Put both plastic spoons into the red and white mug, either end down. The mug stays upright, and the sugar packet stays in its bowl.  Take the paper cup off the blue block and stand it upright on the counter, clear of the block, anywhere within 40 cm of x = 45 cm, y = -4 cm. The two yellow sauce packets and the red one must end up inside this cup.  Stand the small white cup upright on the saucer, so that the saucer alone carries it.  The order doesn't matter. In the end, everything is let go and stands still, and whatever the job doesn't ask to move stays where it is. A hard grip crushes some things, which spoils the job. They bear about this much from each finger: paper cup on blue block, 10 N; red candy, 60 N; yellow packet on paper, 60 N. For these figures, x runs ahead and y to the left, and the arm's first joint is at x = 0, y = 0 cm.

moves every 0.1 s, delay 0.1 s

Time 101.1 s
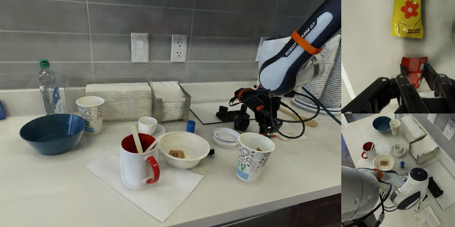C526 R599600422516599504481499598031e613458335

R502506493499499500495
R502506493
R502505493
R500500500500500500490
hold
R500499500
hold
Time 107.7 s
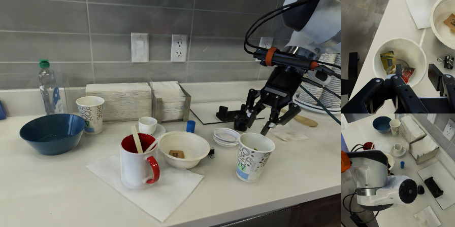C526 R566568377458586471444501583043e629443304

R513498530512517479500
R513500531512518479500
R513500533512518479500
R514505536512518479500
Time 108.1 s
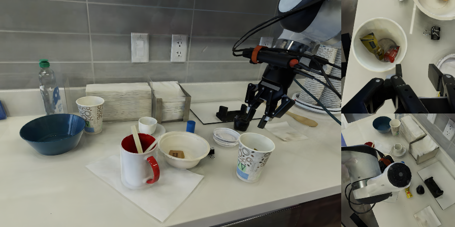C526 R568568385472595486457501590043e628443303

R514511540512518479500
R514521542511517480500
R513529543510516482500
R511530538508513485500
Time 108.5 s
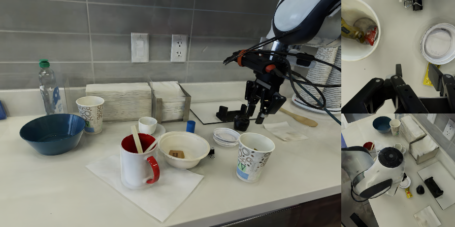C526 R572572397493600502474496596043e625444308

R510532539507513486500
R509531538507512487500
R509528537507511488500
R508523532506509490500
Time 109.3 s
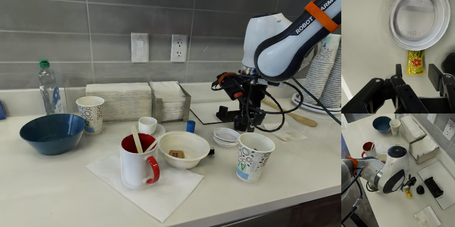C526 R576587411512599510488491599043e617451323

R504511510503502496500
R503509509503502497500
R503508509503502497500
R504508509503502497500
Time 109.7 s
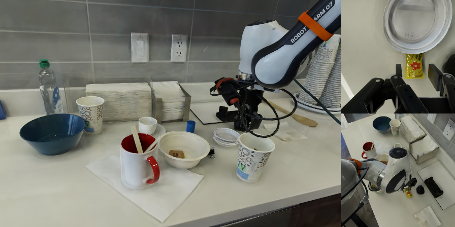C526 R576591412514598511490490599043e615453327

R504507508503501497500
R504505507503501498500
R503502506503501498500
R503500505
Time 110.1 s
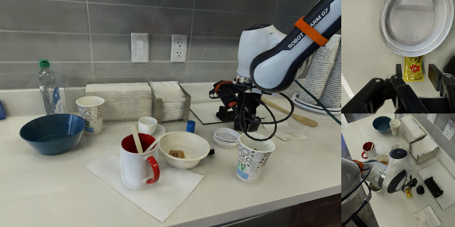C526 R576593413515598511491490599043e614454328

R503498505
R503498504
R504498504
R503499503
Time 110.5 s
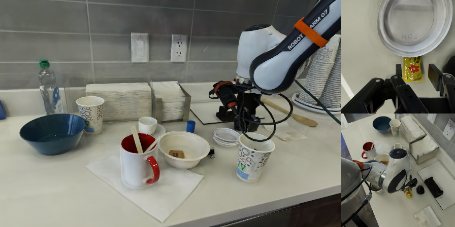C526 R576593414516598513491489599043e613454328

R502499502
hold
hold
hold
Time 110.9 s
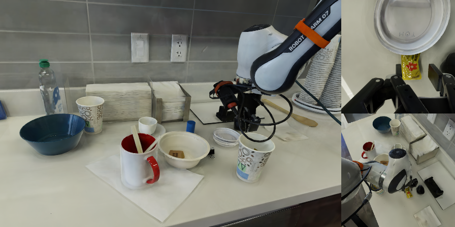C526 R577593415517598514491488599043e613454328

hold
R501505501499499500500
R502512502499498500500
R502514502
R503518503500497500500
R502517503
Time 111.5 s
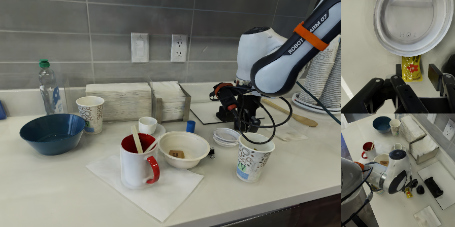C526 R577595415517598514491488599043e612455330

R502514503
R501512502
R501511501
R500509501
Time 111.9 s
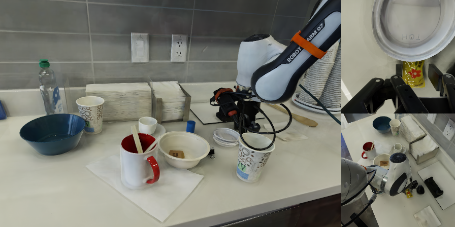C526 R578599415516598514489488599043e611457331

R500508501
R500508500
R500509499
R500509499
R501508499
R500507499499500500493
R500506499499500500493
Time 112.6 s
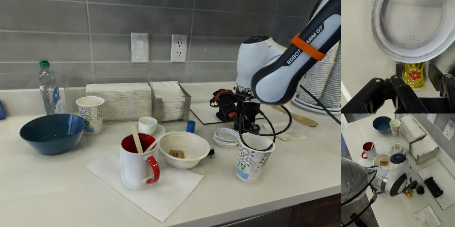C526 R578600415516598515489487599043e611457332

R500506499499500500488
R501506498499500500493
R501506498499500500488
R501505498499500500493
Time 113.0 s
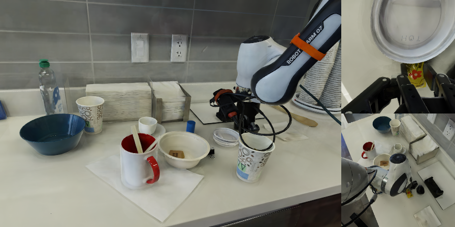C526 R578600416516598515488487598030e611457332

R501505498499500500494
R501505498
R501505498
R501506498
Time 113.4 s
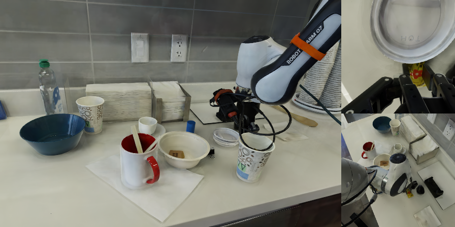C526 R578599416516598515489487598025e611457332

R500500500500500500500
hold
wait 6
R501502497
R501502497
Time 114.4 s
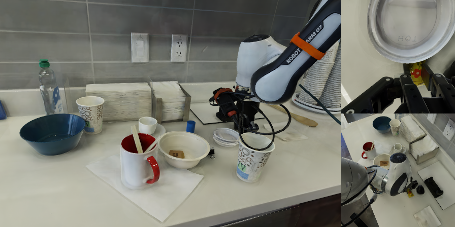C526 R577599416516597515488486598024e611457332

R501502497
R501502497
R504503494
R507502491
R509501488
R512501485
R513500483
R515500481
R516499480
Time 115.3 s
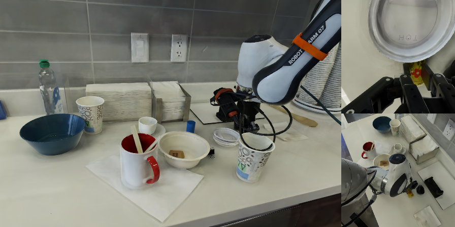C526 R578599416515597516488485598024e611457331

R516499478
R516499477
R515499478
R512499480
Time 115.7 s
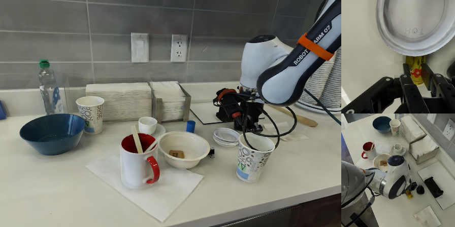C526 R580599414516597516488485598024e612456330

R510499482
R509499484
R508499486
R500500500500500500500
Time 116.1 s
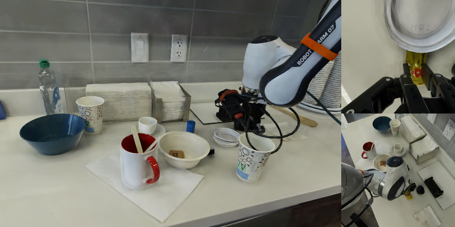C526 R581599413516597516488486598023e613455330

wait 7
R501500498
R502501496
R503501494
R504501492
R505501490
R506501488
R506501488
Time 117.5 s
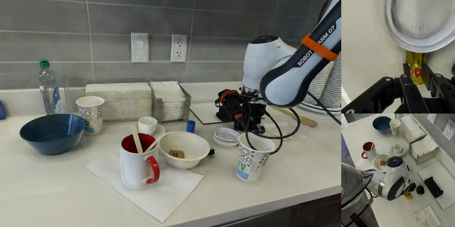C526 R581599413516597517488485598023e613455329

R506501488
R506496488
R506491488
R502487490491498498531
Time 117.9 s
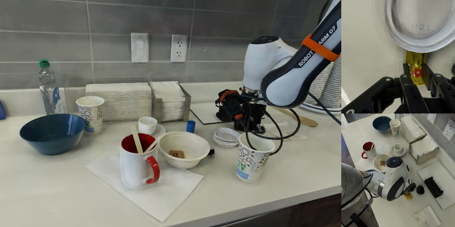C526 R581599413515597517488485598023e613455329

R499484491483496497531
R499484492483496497528
R497486497488496499519
R498491497493497500510
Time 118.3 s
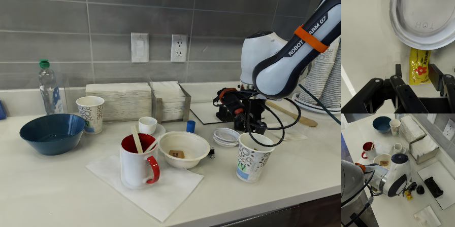C526 R581596412518598507486495599053e613455329

R500496495495498500500
R500497494495499500500
R500496494495499500500
R499495496496499501500
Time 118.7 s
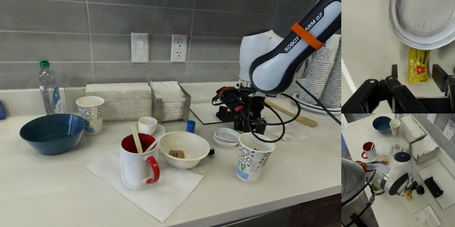C526 R581596411518598504485498599054e613455330

R500495498
R500496499
R501497498
R500498498
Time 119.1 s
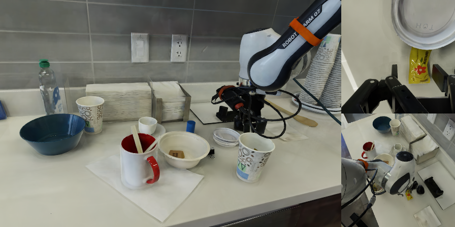C526 R581596411517598502484501599054e614455330

R500498498
R501498498
R501498499
R501498499
R501498498
R501499498
R501499498
R501500498
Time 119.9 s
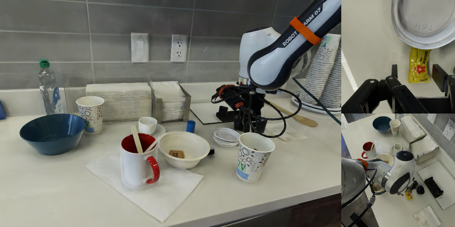C526 R580595411517599502484500599054e614455330

R501500498
hold
hold
hold
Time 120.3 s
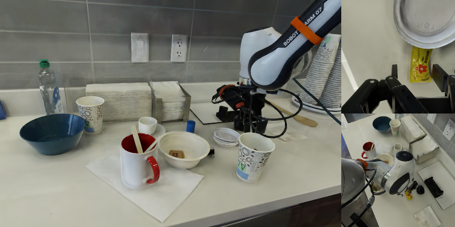C526 R581595411517598502484501599054e614455330

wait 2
R498504506501499500492
R496508510501498500492
R496510510501497500493
R496514511
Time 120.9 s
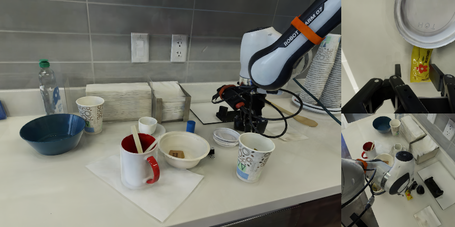C526 R581595411517598502484501599046e614455330

R496518511
R496519512
R496521512
R496522513
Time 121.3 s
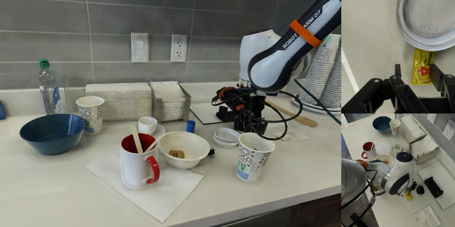C526 R581597410517598501483501599046e614455331

R497521513
R497519513
R498518512
R498519511
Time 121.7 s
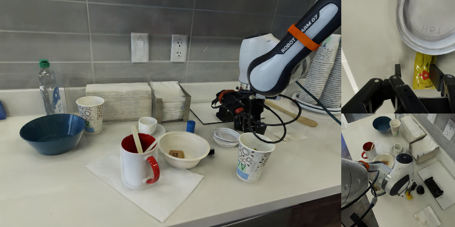C526 R581599410517599502483501599046e613456332

R498518511
R498517511
R498516510502498499494
R498515510502498499494
R498515510501498499490
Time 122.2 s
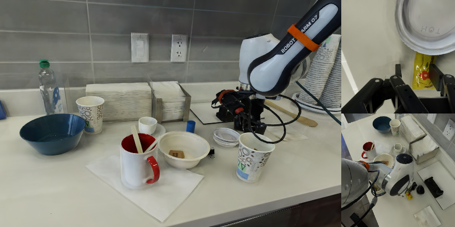C526 R580599411517599502483501599042e613456332

R498515508501498499495
R498515508501498499490
R499515507501498499494
R499515507501498499489
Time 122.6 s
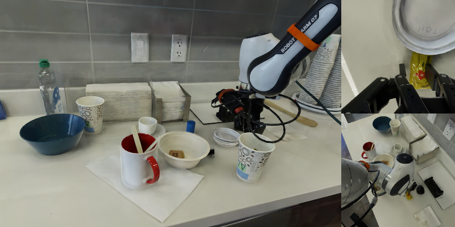C526 R580599411516599503483500599029e613457332

R499515506501498499494
R499514506
R499514504
R499514504
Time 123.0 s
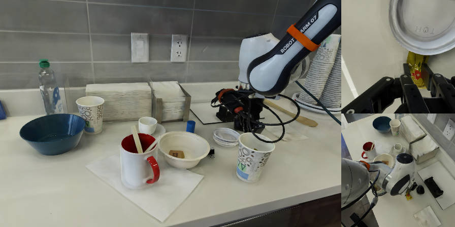C526 R580599412516599503483500599023e613457332

R499514504
R500500500500500500500
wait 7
R502501496
R504501493
R505501489
R507502486
R508503484
R508503484
R507504486
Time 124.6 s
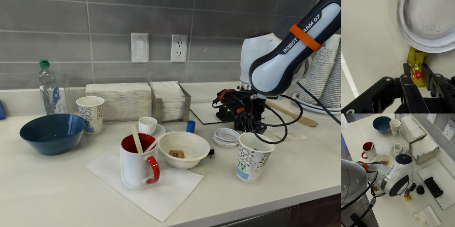C526 R581598410516599503483500599023e613456331

R507504486
R507504486
R507504487
R506504489
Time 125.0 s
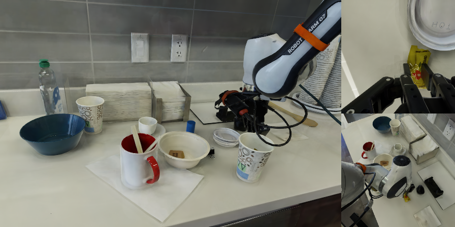C526 R582599407516599503483500598023e614455329

R505504491
R504504494
R503504495
R500500500
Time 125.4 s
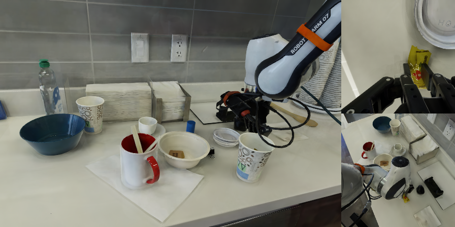C526 R583599406516599502483500598023e614454329

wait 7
R500496501500500500537
R499491501500500499537
R497488504501499496534
R496485507502498493525
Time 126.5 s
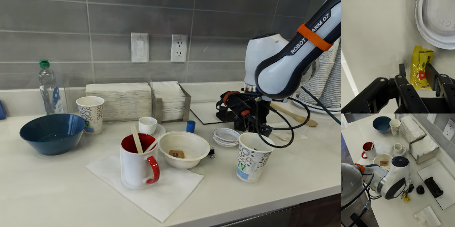C526 R583598406516599503482500598039e614454328

R497486507501498493516
R498487507501499495506
R500490506500500497500
R503492506
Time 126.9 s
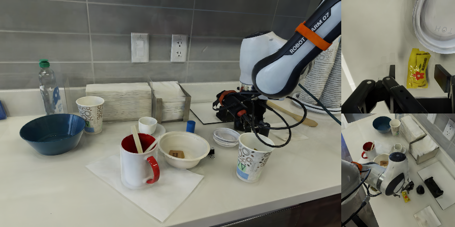C526 R581597407520598505480499598060e613454328

R504493505
R503493505
R502493504
R501495503
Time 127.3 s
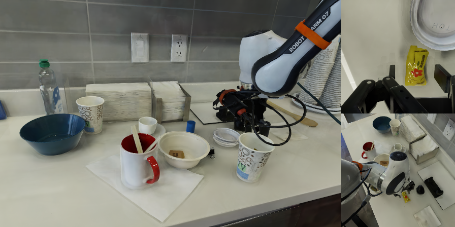C526 R582596407521598505480500598060e613454328

R500497501
hold
hold
hold
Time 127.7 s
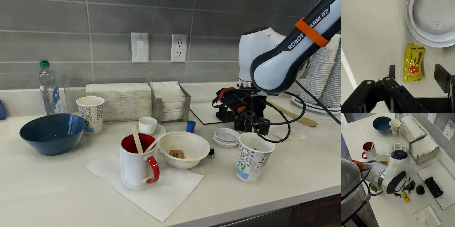C526 R582595408522597504481500598060e613454328

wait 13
R499505502500502500500
R498512504
R497517505500503500500
R497522506500503500500
R496520508
R495519510
R495517511
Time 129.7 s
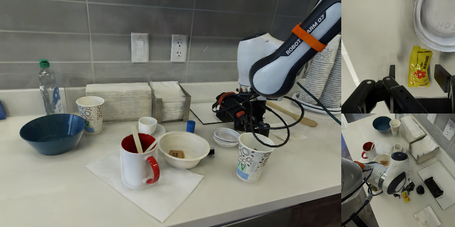C526 R582599407523597502482502598060e612455330

R495516511
R496515510
R497514510
R497513510
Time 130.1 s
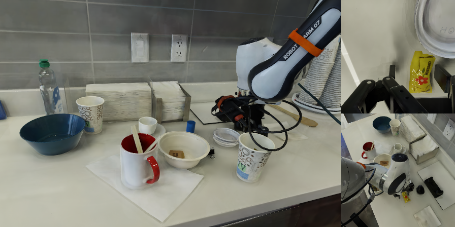C526 R582601406523597502483502598060e611456331

R497512510
R497512510
R498512510502501501494
R498512510502501501494
R498512509502501501489
